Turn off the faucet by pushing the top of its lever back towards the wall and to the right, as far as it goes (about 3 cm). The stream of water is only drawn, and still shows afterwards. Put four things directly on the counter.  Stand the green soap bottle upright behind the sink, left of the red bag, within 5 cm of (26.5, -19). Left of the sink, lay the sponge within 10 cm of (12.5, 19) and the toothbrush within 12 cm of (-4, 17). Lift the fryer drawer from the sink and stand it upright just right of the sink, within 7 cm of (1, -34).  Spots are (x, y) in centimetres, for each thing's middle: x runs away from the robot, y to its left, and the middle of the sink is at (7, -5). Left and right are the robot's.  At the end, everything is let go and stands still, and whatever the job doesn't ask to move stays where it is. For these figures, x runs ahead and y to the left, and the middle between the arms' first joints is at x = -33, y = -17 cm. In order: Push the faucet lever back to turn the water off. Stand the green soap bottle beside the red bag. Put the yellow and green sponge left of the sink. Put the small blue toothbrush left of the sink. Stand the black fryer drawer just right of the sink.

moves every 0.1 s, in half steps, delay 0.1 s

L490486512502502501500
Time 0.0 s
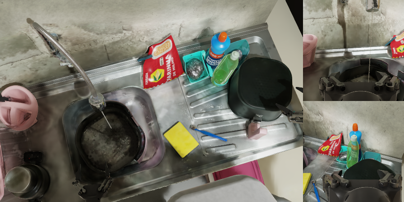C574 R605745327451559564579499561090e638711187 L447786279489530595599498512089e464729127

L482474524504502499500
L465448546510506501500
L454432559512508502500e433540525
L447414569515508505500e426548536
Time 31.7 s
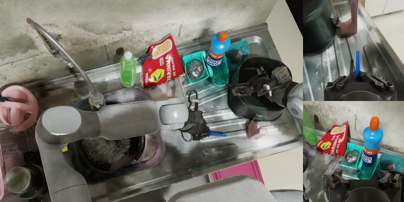C574 R570761349461577551579500561089e655686238 L555802306557582495492500400012e435703289

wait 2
L478496495500494500490
L456490493500486500490
L419484489499474502490
Re497476501 L398478483500466500490
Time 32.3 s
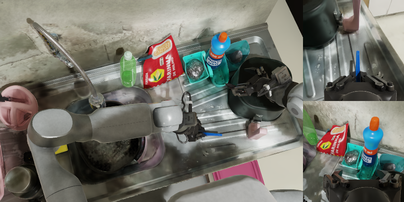C574 R570761349461577551579500561089e655686238 L549801305557582500501500400011e428703285

Re497472503 L382478476500462500490
R505506497 L380478467498462499490e391472420
L379482464498462499490e400466412
L374488469499460502490
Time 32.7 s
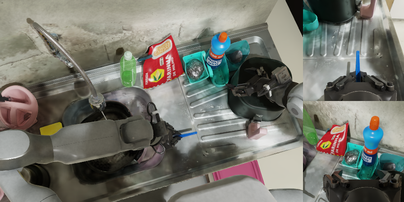C574 R570762349461577550579500561089e654683239 L520796302554582519533500406011e402701266

R480506496e497478518 L374492467497460501490
R462514488499502497500e496484532 L375494465497460501490
R429536467492502493500 L375496465499456502490e433478372
R397544461489500495500 L375498463500454500490e446478366
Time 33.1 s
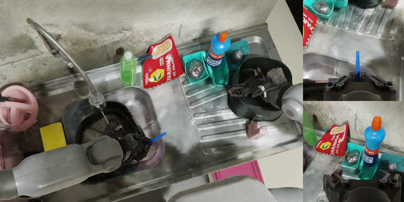C574 R567763348464578551581499558089e654683244 L496795297545583532558500419011e387699244

R369546455489498496500 L376500461498450499490
R364548453489500496500 L375502463497446501490
R357548449489498496500 L378500462498446499490
R354548450489498496500 L378502462498446499490
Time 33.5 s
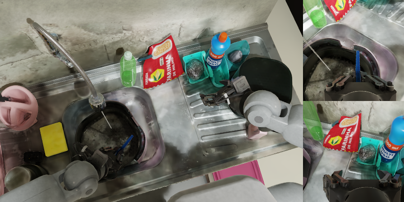C574 R547773341472584547584498555089e649698266 L469795291530583547584501446011e379696214

R355550448488500498500 L377508459498446499490
R357550447488500498500 L379512458498446499490
R361552448486500498500e366560626 L379520452500446500490
R364554447484498497500e359532617 L382526448502446501490
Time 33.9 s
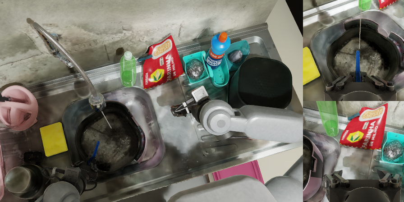C574 R518785331477589539586499552089e625719295 L440797282507583555599500488011e382696182

R374554454484494491491 L384534443502446501490
R375558452482492490491 L383538440502446501490
R379558452480492490487e356504566 L408548452500462500490e507474483
R390556451480492490491e363484558 L434556469500476500490e489478522
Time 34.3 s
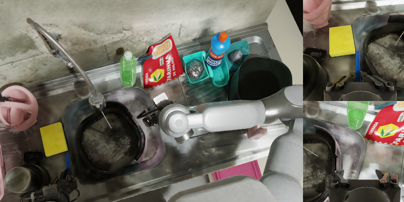C574 R499795323483594529584498555080e602724311 L420803273488582556598500520011e388695167

R417538472490494493492 L464550487499490502490
R437530474490496497495 L486542491
R466518481492498500500e460484513 L497524497498500499524
R485508489e482480509 L497510497498500499524
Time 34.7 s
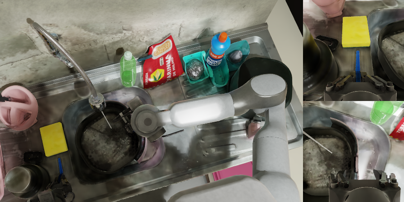C574 R484804317486597520581499559070e583722318 L413812270484582555596500528015e385693171

L498504499500500500518
R495502494
R496502492
R496502492
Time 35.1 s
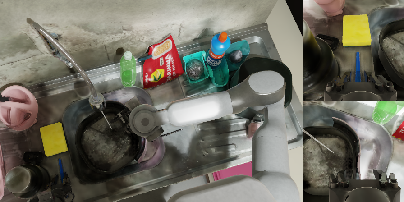C574 R484803318487597521581498559070e582720319 L413812270484582555596500528034e385693172

R496502492
R497502495
hold
hold
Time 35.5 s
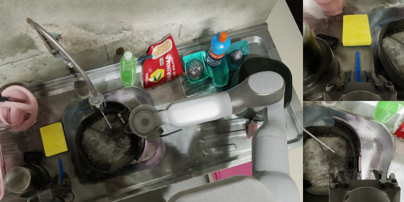C574 R483803317486597520581499558070e581720319 L413812270484582555596500528034e386693171

hold
R494524506 L500482500
R487548515 L500466500
R491576516e475498505 L496432507
R490592518e471498506 L493410510
R497576522 L485402522
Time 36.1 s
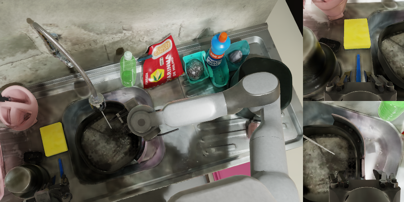C574 R480814319485597519581501558070e579722319 L413804269485583554596500527034e389691164

R498558514 L478404529e527486460
R497530503 L478424524e515484478
R503512499 L482446517
R501502498501500498460e494490505 L492474506
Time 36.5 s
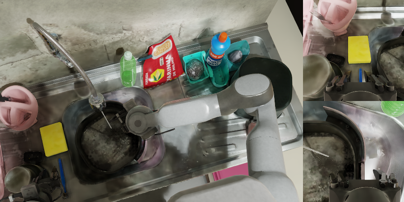C574 R479824322486597520581500558070e576724318 L409788274485582555596500527034e394689156

R500500500503500499460e494488505 L497488503
R499498504502498501460 L500496500
R501498503500498500461
R504498501500500500472
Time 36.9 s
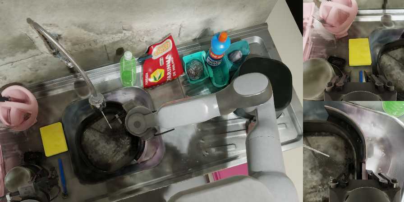C574 R479824322486597520581500558026e575723319 L408786274484582555596500527034e395689155

R504500501500500500476
R504500501500500500476
R501500503501500498476
R501478503499500502490
R502458501496500505490
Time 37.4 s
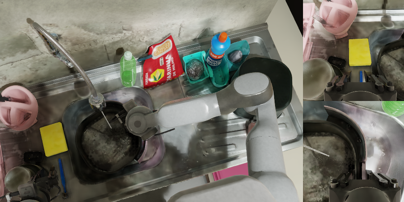C574 R479823321486597519581500558025e576722319 L408785274484582555596500528034e395689155

R503436503495500509490
R500422506495502511490
R502402507497502510490 Le495486509
R510390507500500508490e539428508 Le495484509
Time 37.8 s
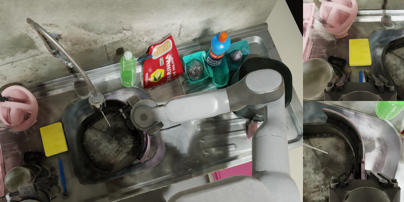C574 R482812321483597515581505558024e582716320 L408785274484582555596500528034e395689155

R513386506500500508490e540420506
R516384509502500507490 L504500501
R512406508
R505424506502500507490
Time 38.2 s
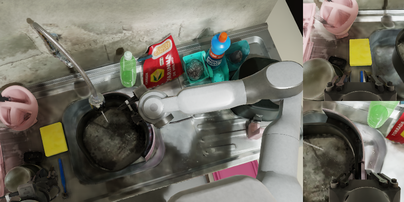C574 R487793321481597514581507558024e589704320 L408785274484582555596500528034e395687156

R499458504e513466500
R494478505e502476501 Le495490509
R493490502 Le495492509
R492492500
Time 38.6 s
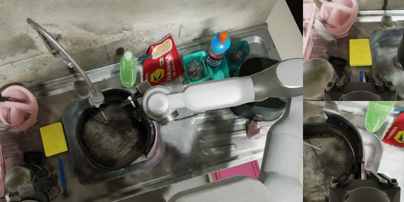C574 R488786322480597515581508558024e592699320 L408785274484582555596500528034e395686156

R490494499
R490494499
R494494500
R494494500
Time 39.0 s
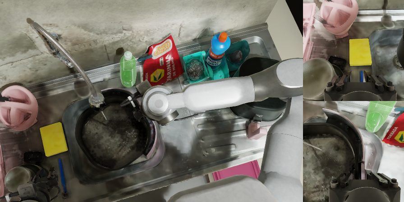C574 R488786322479597515581508558024e592698320 L408785274484582555596500528034e394686156

R496496499
hold
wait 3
R521500498501504498490
R542500499501508498490
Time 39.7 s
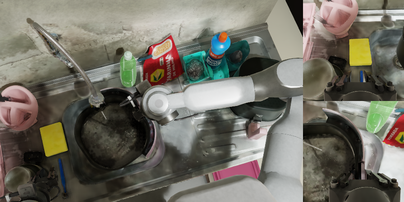C574 R487785321479597515581509557024e594698320 L408785274484582555596500528034e394685156

R580500500501512496490
R607502500501518496490
R622502498501520496490e600478454
R624502499501520496490e601476446
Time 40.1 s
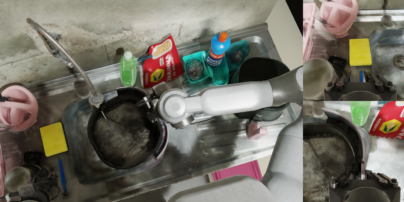C574 R503785320481597517586508550024e606697315 L408785274484582555596500528034e394685156

R623500503503522497490
R622502505503522497490
R623506503502522494490
R625508503502522494490
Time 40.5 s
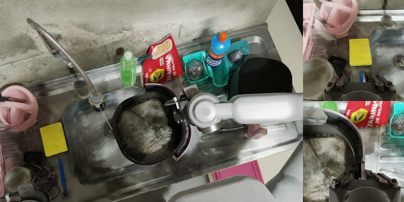C574 R526785321486597522593505537024e625695301 L408785274484582555596500528034e394685156

R624508505501522496490
R624508505501522496490
R620510506501522496490
R616514505501522498490
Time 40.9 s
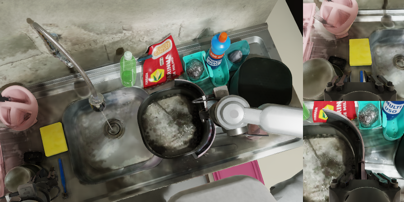C574 R549786322492597525597502524024e641695283 L408785274484582555596500528034e394685156

R581532502501514498490
R549548498499508497490
R519546491
R513536493
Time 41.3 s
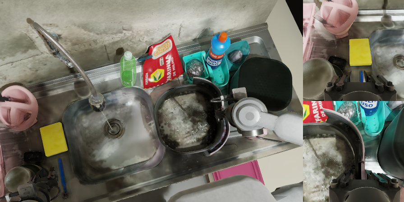C574 R562791324494596527599502517024e648696271 L408785274484582555596500528034e394685156

R508522494496500499527
R507514492497500497527
R507510492499500497522
R509510492499500497506
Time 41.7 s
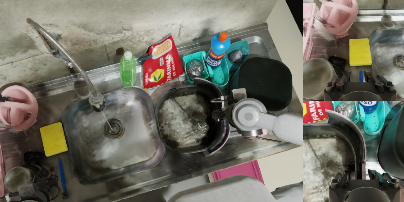C574 R562793324493596527599502516049e648696271 L408785274484582555596500528034e394685156

R507510490
R509510490
R506506494
R505504497
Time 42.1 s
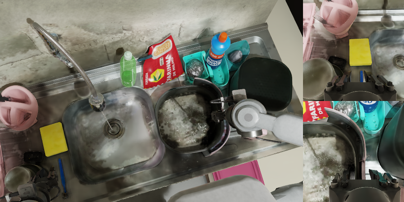C574 R562794324494596526599502516049e648696271 L408785274484582555596500528034e394685156

R503502499
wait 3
R502482494
R503464490
R500428492
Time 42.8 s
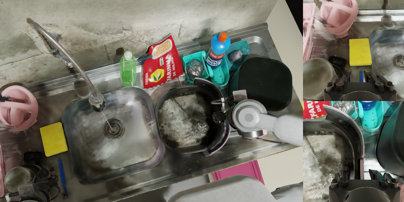C574 R563793322495597525599501516049e648696269 L408785274484582555596500528034e394685156

R502404492
R498394518508490502500
R498396539512482502500
R500418542513488500500
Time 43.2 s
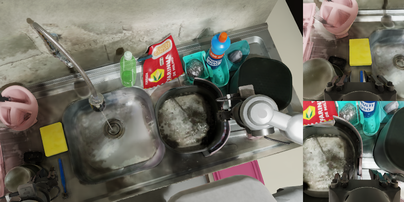C574 R564775321494597525598501522049e650696264 L408785274484582555596500528034e394685156

R499442535510492501500
R498470518506494502500
R501488511
R501496504
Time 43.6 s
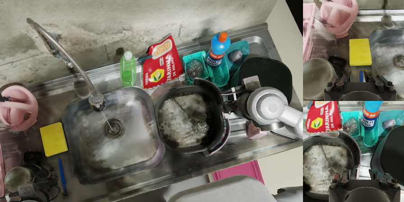C574 R564766326492595530596499528049e651696263 L408785274484582555596500528034e394685156

R499496502
R497496501
R497498501
hold
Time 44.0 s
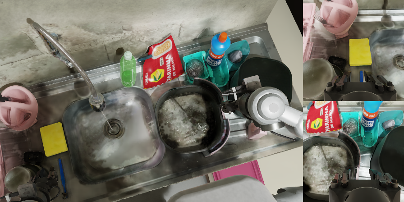C574 R564766326492595530596499528049e651696263 L408785274484582555596500528034e394685156

hold
hold
hold
hold
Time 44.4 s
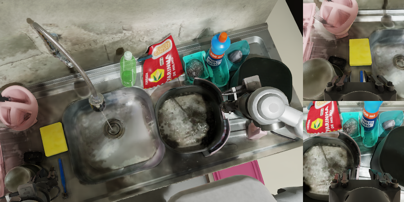C574 R564766326492595530596500528049e651696263 L408785274484582555596500528034e394685156

hold
hold
hold
hold
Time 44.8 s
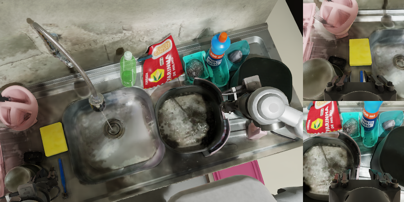C574 R564766326492595530596500528049e651696263 L408785274484582555596500528034e394685156

done
